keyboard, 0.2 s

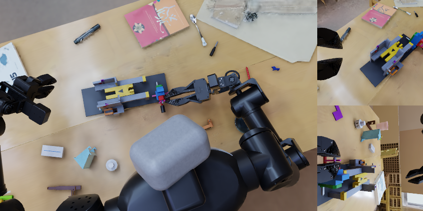R 34 1296 234, -94 27 -20, -21 1 98, 10. L -360 1138 259, 34 87 36, -44 49 -76, 18. Camera 1403, 0 99 16, 100 0 0

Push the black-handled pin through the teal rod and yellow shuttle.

R> x1
